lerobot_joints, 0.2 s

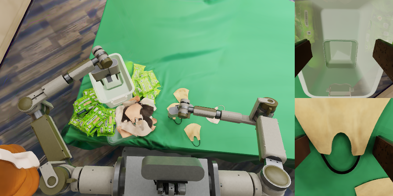R joints -32 72 -95 -120 -83 -113, 386 -128 15, -1 0 -100, 20 -98 0, 84. L joints -3 54 -88 -93 92 103, 536 307 253, -1 0 -100, -43 90 1, 84. Camera 43 57 1278, 35 2 -94, 3 -100 -1
{"right_j1.pos": -31.5, "right_j2.pos": 71.7, "right_j3.pos": -95.2, "right_j4.pos": -120.1, "right_j5.pos": -83.4, "right_j6.pos": -112.7, "right_grip.pos": 100, "left_j1.pos": -3.0, "left_j2.pos": 54.3, "left_j3.pos": -87.5, "left_j4.pos": -92.6, "left_j5.pos": 92.2, "left_j6.pos": 102.7, "left_grip.pos": 100}

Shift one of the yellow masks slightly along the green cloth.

{"right_j1.pos": -31.7, "right_j2.pos": 71.7, "right_j3.pos": -95.1, "right_j4.pos": -120.3, "right_j5.pos": -83.3, "right_j6.pos": -112.7, "right_grip.pos": 86, "left_j1.pos": -3.0, "left_j2.pos": 54.3, "left_j3.pos": -87.5, "left_j4.pos": -92.6, "left_j5.pos": 92.2, "left_j6.pos": 102.7, "left_grip.pos": 100}
